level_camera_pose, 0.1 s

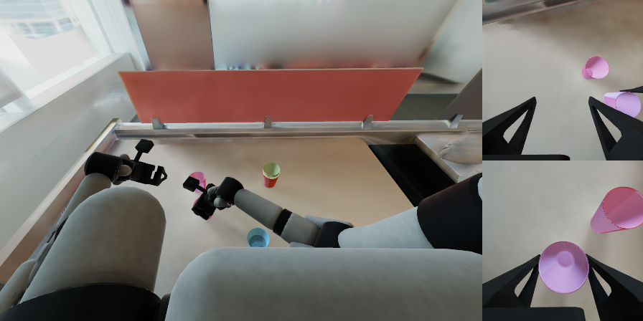R -155 624 369, -53 82 22, 38 0 92, 74. L -330 523 440, 16 82 55, 96 0 -27, 89. Base. Camera 706, 0 72 70, 100 1 0
R461656342447582522538500592074 L418631360516582555596500473089 B500500500

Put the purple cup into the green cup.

R461656342447582522539500592063
